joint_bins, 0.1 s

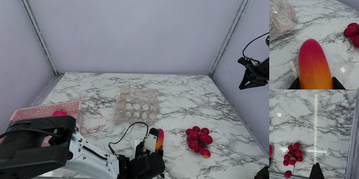R joints -14 97 101 -84 -14 -12, 334 -443 238, 23 20 -95, 0 -98 -20, 0. L joints -82 131 68 28 -44 -35, 186 -96 24, 77 -49 -41, -48 -87 14, 50. Camera -89 2 574, 76 -1 -65, 0 -100 2

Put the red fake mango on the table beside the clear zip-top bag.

128 128 128 128 128 128 0 128 128 128 128 129 128 217
